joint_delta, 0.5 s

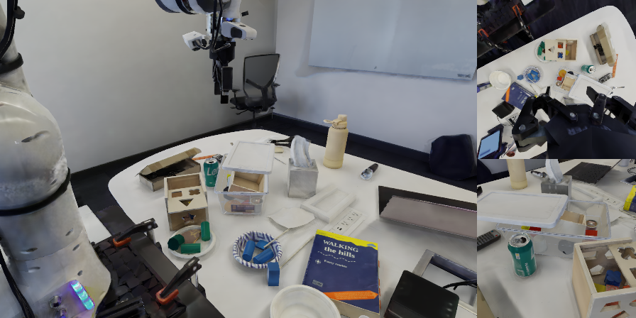R joints 0 -3 12 -124 6 120 37, 508 125 448, -3 9 -100, 50 87 6, 88. Camera -19 -477 639, 63 64 -44, 70 -71 -1

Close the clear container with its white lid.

R531786496674416619696479
